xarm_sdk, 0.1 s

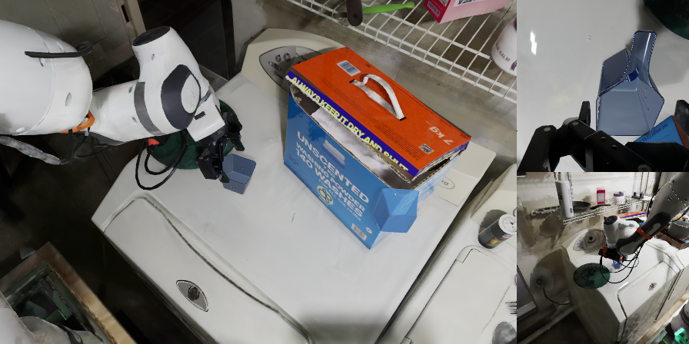R 507 33 64, 14 -35 -93, 92 38 -1, 88. Camera 195 -335 801, 39 36 -85, 68 -73 0
arm.set_servo_cartesian([507.4, 33.2, 64.5, -179.4, 22.1, 112.8])
arm.set_gripper_position(850)

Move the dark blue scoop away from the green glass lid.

arm.set_servo_cartesian([508.3, 29.2, 50.1, -179.6, 21.9, 112.1])
arm.set_gripper_position(846)
